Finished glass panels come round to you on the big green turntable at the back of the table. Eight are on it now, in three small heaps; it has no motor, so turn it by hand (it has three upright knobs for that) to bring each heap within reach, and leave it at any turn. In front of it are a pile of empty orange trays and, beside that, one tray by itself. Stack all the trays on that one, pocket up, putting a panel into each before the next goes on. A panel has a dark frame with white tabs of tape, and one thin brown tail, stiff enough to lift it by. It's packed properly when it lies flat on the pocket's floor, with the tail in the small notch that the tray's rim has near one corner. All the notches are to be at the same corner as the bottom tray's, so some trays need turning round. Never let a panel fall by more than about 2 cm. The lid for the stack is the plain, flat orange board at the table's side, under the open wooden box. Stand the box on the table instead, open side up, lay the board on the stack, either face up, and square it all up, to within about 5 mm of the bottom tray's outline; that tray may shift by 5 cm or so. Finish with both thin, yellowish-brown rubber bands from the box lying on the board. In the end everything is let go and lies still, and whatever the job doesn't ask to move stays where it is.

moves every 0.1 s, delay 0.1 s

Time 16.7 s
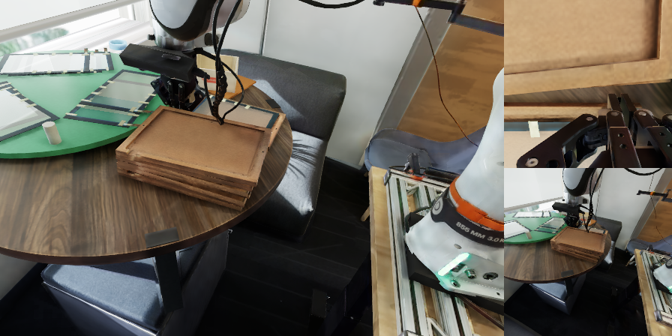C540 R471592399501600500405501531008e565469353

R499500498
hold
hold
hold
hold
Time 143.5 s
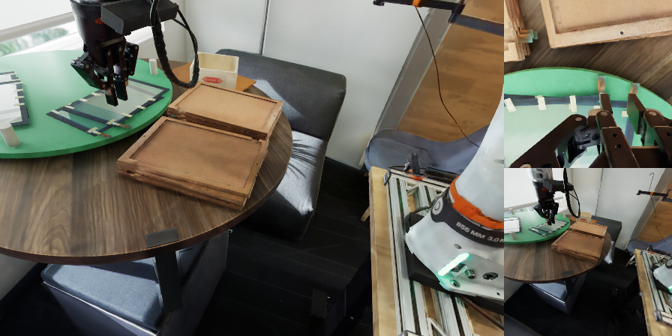C540 R445572380501600501462501407023e559476357

R496501501
R495501501
R495501501
R495501501
R495501501
R495501501
R495501501
R495501501
R496501500
R497501500
R498501500
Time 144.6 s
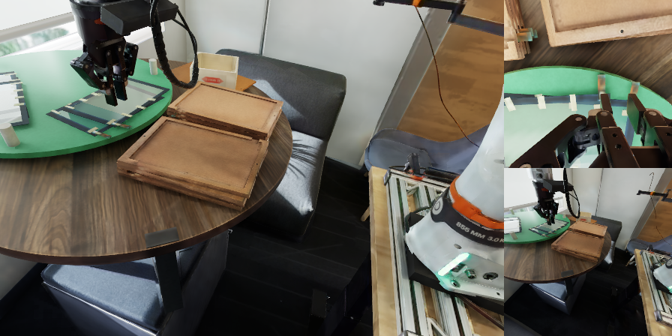C540 R444572380500600501462501407023e558477357

hold
hold
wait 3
R501506501
R502512502499498500500
R504522504499497500500
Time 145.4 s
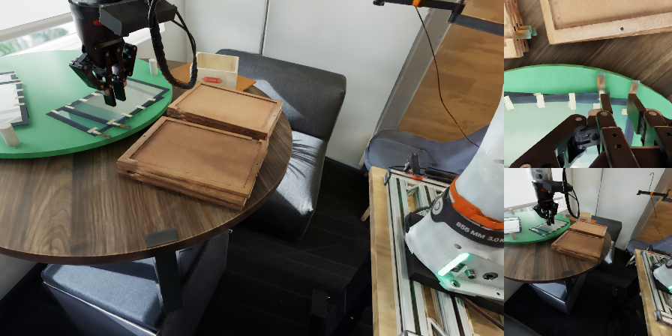C540 R443573381500600501463501407023e558478357

R506528506499497500500
R508528507500497500500
R508525506
R508520505
R508515503
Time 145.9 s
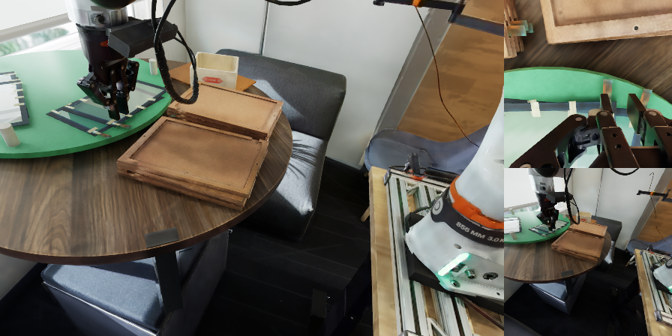C540 R443582382500600500466500406023e556480358

R508512503
R507511503
R507510503
R507510503
R507511503
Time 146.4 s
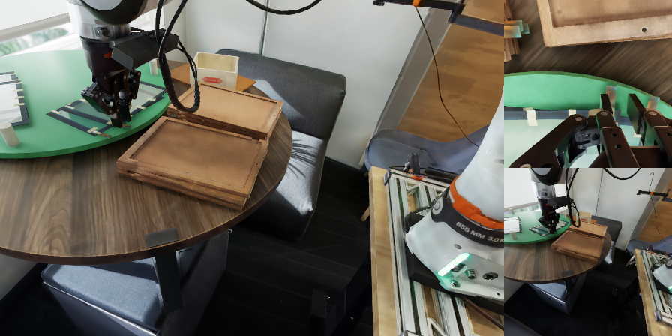C540 R443586382500600500466500406023e555481359

R507509502
R507506502
R507504502
R507502502
R507501503
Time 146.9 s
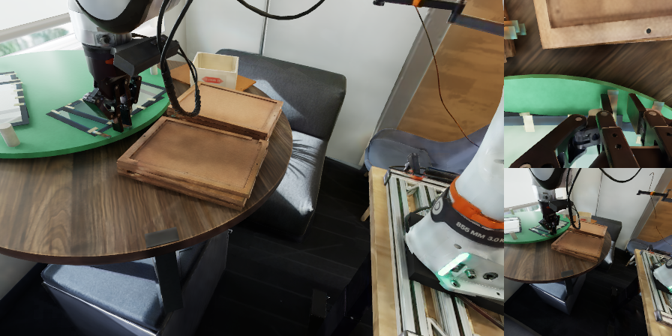C540 R443588382500600500466500406023e555482359

R507500502
R506499502
R505498500
R504498500
R503498499
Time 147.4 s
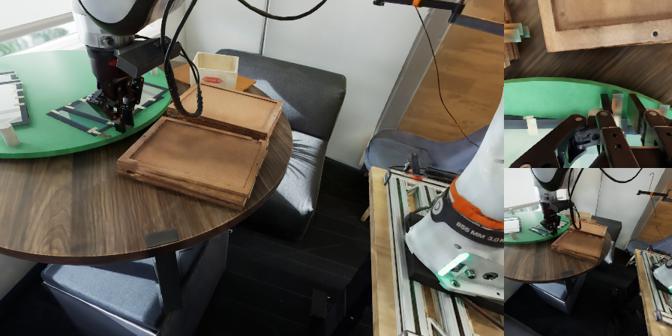C540 R445589383500600500466500406023e555481359

R502498499
R500498499
R499498499
hold
hold
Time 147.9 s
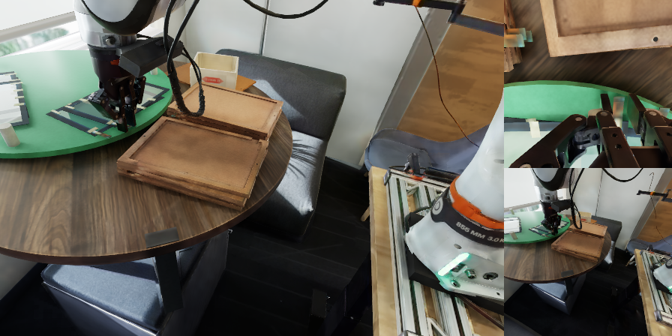C540 R445588383500600501466501406023e556480359

hold
hold
R499500499499499500477
R499500499499499500477
R499500500499500500479
R499500500499500500489
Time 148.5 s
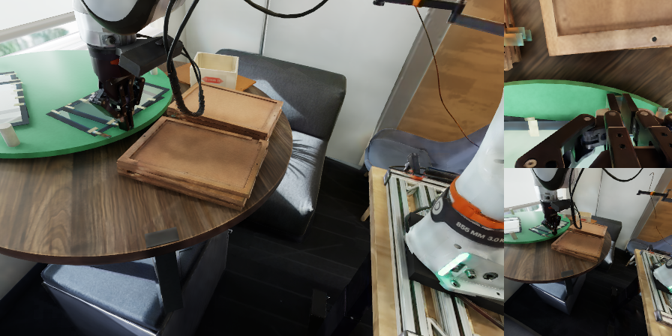C540 R445588383500600500467500406008e556480359

R499501500500500500492
R499501500500500500492
R499501500500500500492
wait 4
R499493500
R499486500
R499467500
R500450500
R508442503499508498492
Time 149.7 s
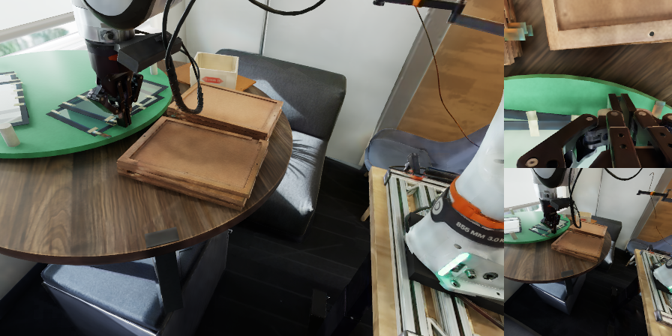C540 R444581383499600501467501406008e557478359

R515440506499516498492
R523457510498528498492
R528473513498537499492
R533488515498543498492
R537497515498546498492
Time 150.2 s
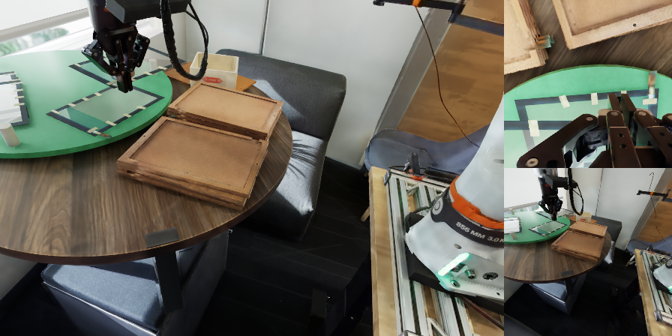C540 R448568389499600501440500420008e562473358

R538499514498547498492
R537498513498548499492
R536497512499548500492
R535496512500548501492
R534496511500548502492
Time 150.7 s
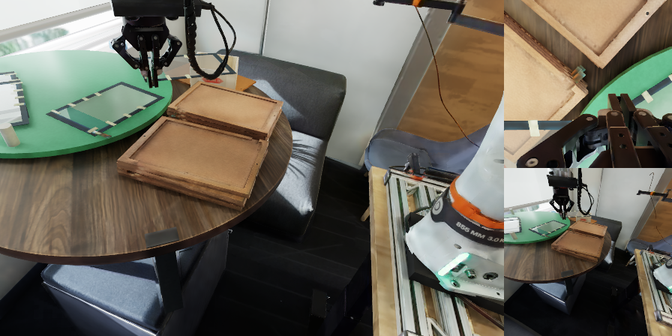C540 R460569397502600501406502466008e568469357

R534496511500548502492
R532499510499546502492
R531503509499545502492
R523509504499533502492
R516514499499523501492
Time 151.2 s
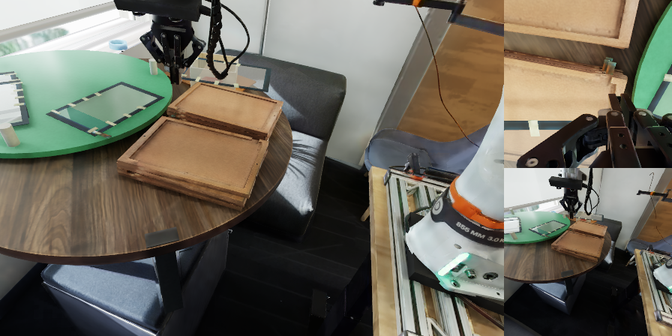C540 R471570404501600501402501521008e573465356

R509511495499513501492
R504506493499508501492
R501501493499505502492
R500498494499504502492
R500497495499504502492
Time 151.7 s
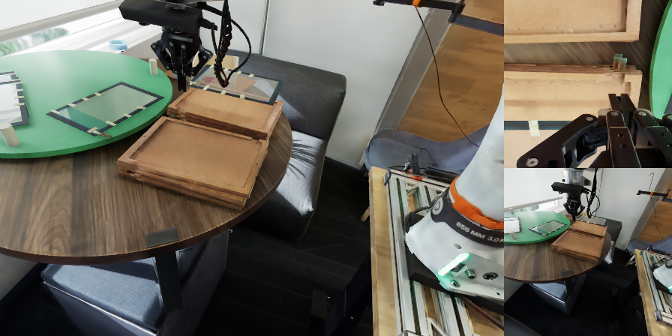C540 R472573404502600501404501526008e574464356

R501497495499504501492
R501497496499503501492
R501497497
R501498498
hold
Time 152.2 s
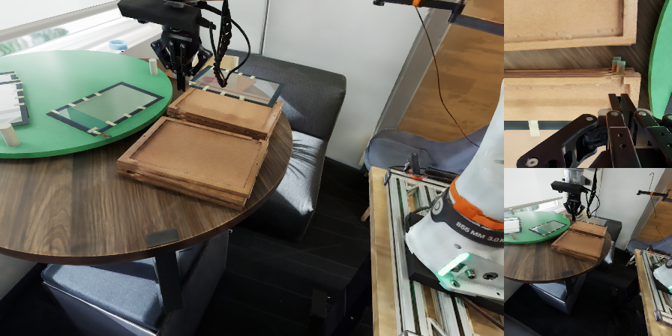C540 R472572403500600500404500529008e574464355

hold
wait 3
R496507498
R492514495
R490520493
R488524493
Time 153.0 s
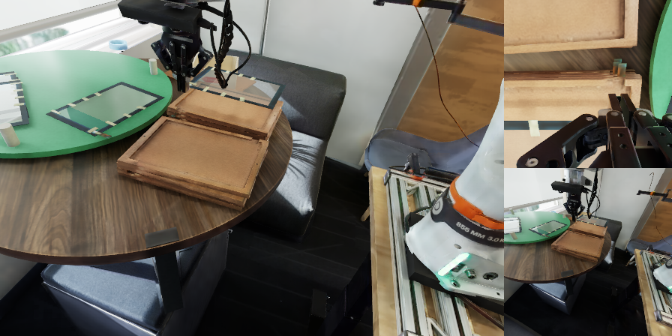C540 R472574401500600500404500529008e573464355

R488524494
R489521496
R490518497
R491514498
R492512499
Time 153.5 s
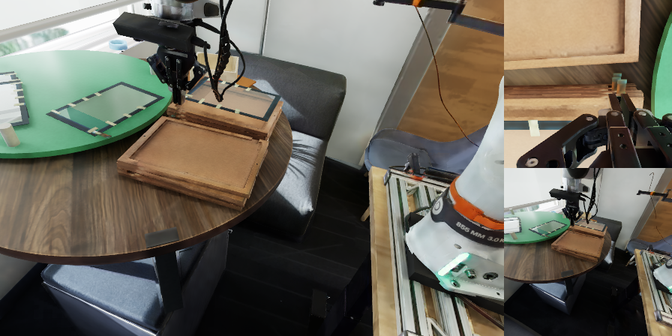C540 R470580399500600500404500530008e571466355

R492512500
R493513500
R493513500
R494511500
R494508499
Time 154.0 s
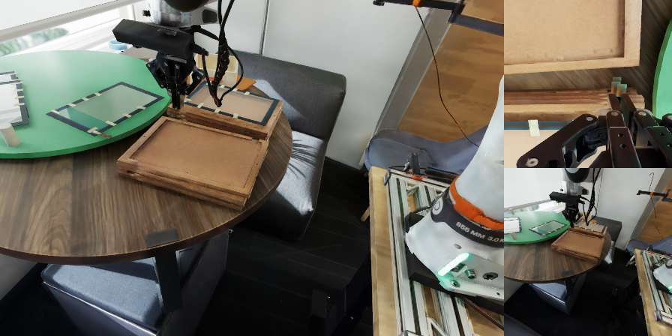C540 R470583399500600500404500530008e570467355

R494506499
R494505499
R494505500
R495505500
R495503501
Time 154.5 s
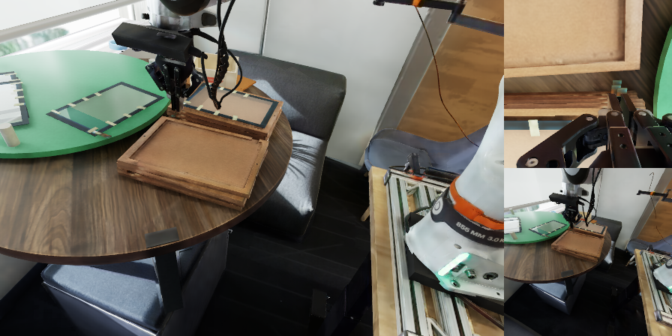C540 R469584399500600500404500529008e569467355

R496502502
R496500503
R498500503
R500499502
hold
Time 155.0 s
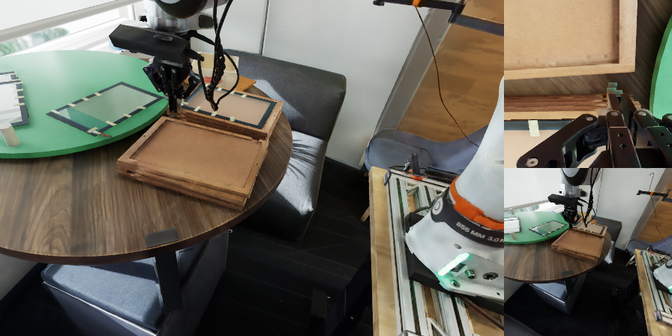C540 R468584400500600500405500530008e568468356

R502499499
R502499499
R502499499
R502499499
R502499499
R502499499
R502499499
R502499499
R502499499
R502499499
hold
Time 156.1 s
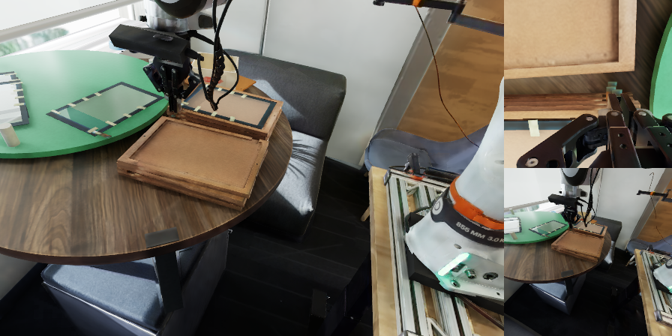C540 R468584399500600500405500530008e568468356

hold
hold
R501499500500499499514
R501499500500499499514
R501499500500499500514
R500499500500499500506
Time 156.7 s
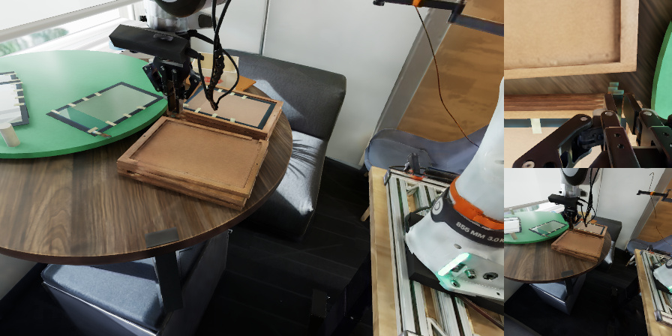C540 R468584399501600500404501529022e568468356

hold
hold
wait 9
R500493500
R500485499501499500500
R503481485500487500500
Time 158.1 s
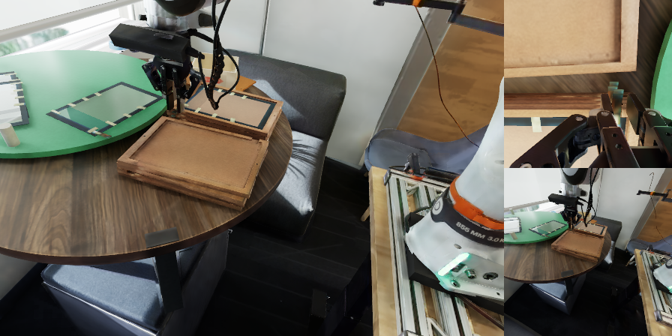C540 R468583399501600499404501529022e569467355

R507480472500475500500
R512486456501463500500
R517493446501455500500
R522499442502450500500
R523501441502448501500
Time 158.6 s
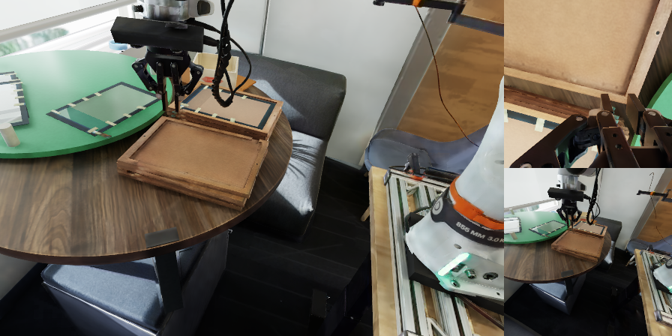C540 R471577381502600497402502478022e575463351

R523502443503447502500
R521502445503446503500
R520502446503446504500
R519502446502446504500
R518502451502450504500
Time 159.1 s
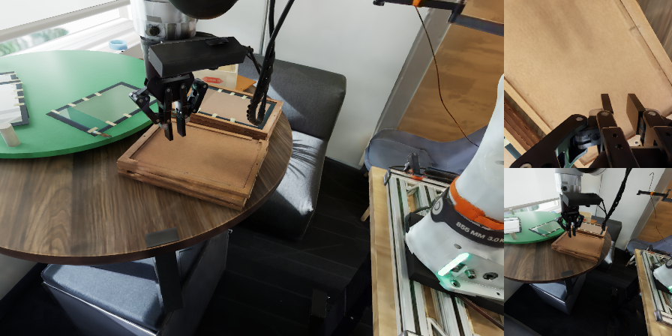C540 R477578357503600497438500421022e581458346

R516501455503453504500
R512501467503464504500
R509501477503473504500
R505502491503484504500
R501502500503491504500
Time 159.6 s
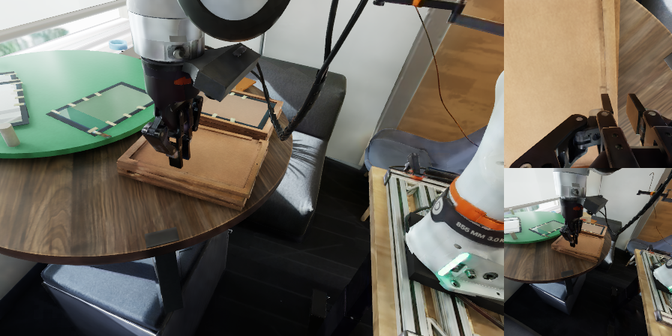C540 R482577345503600498472499404022e586456343

R499502504503495504500
R498502505502497503500
R498502504502498503500
R498502504502499503500
R498502504502500503500
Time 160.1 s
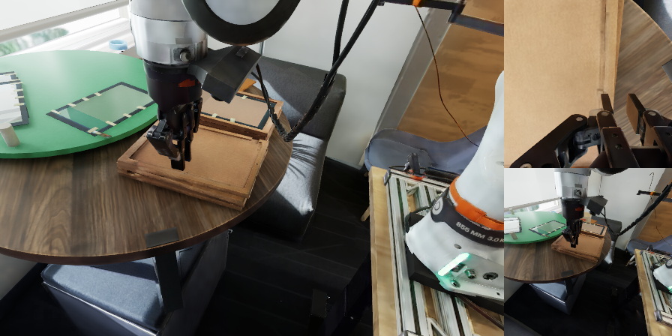C540 R482578345502600499476499403022e586456342

R499501503
R500500502
hold
hold
hold
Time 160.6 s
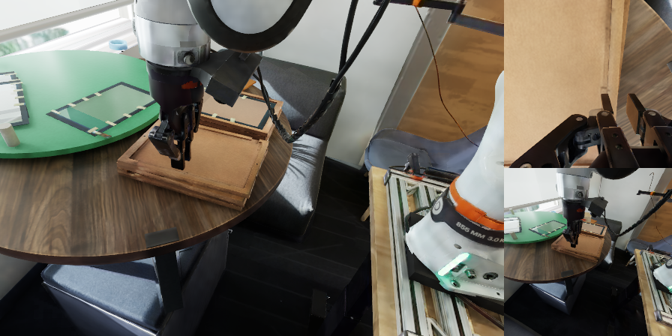C540 R482578346500600500477500403022e587456342

hold
hold
hold
R500505499
R500510500
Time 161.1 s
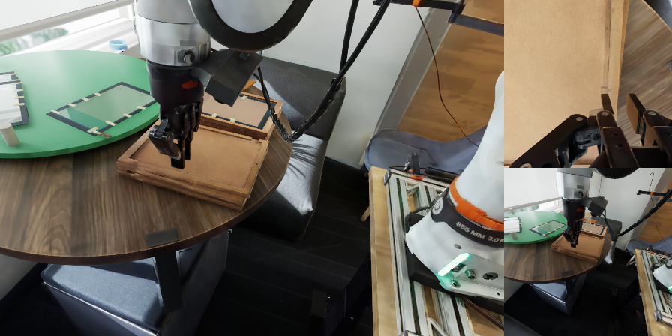C540 R482578346500600500476500403022e587456342

R499514500
R499516500
R497516500
R496516500
R496513500
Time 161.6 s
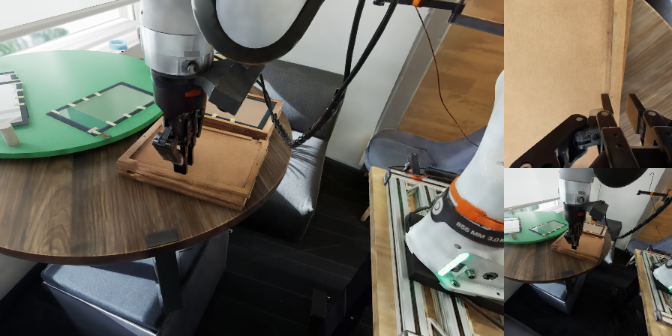C540 R483581346500600500476500403022e586456342

R496513500
R496513499
R496512499
R496510499
R496507500
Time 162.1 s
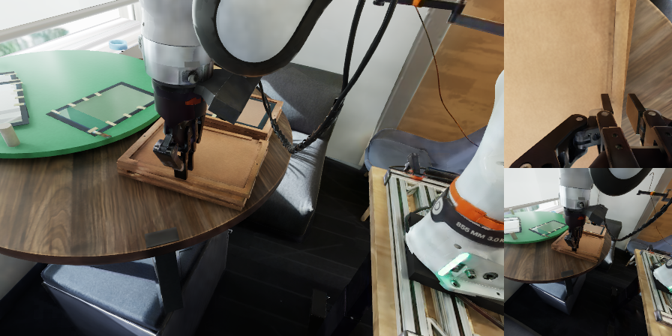C540 R483584346500600500476500403022e585457343

R496506500
R495505500
R496505500
R496503500
R496501500
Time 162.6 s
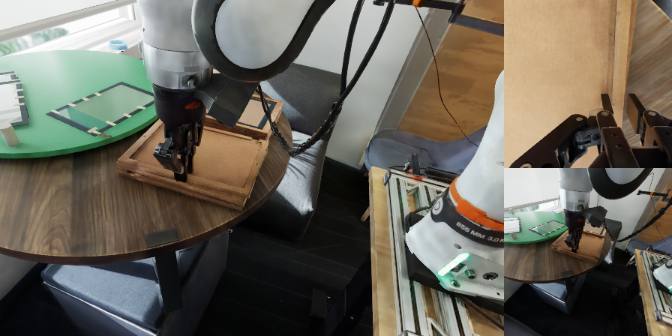C540 R483585346500600500476500403022e584457343

R496499500
R497499500
R498499500
hold
hold
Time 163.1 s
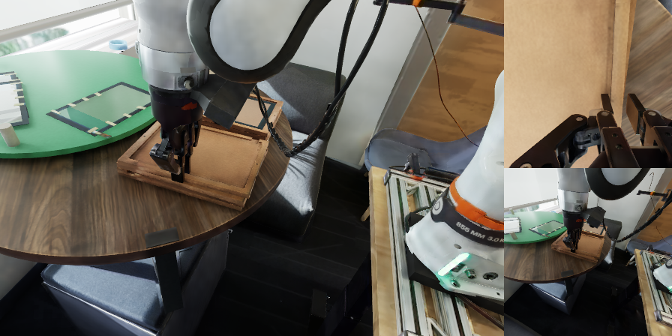C540 R481585346500600500476500403022e583457343

hold
R502500500
R502499500
R502499500
R502499500
R502499500
R502499500
R502499500
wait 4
R500499500500499500478
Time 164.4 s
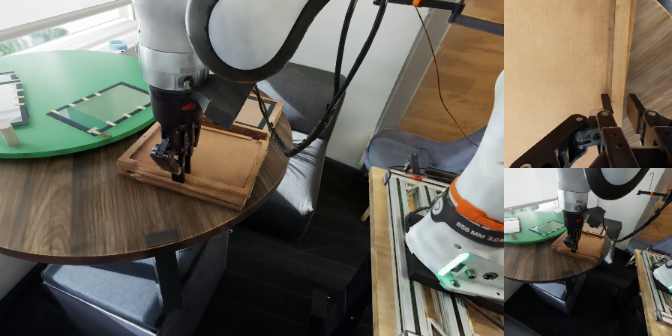C540 R482585346500600500476500403022e583457343

R500499500500499500478
R501499500500499500480
R501500500500500500488
R501500500500500500488
R501500500500500500488
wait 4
R501492500
R501485500
R501473500
R500462501
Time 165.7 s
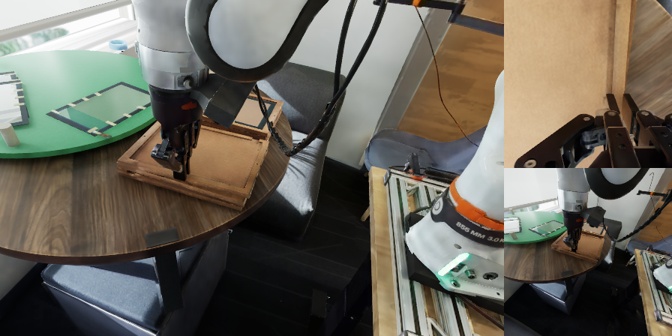C540 R482585346501600500476500403012e584457343

R501461512500513501490
R503465523500525502490
R506475533499536502490
R509483539498542502490
R510488541498545502490
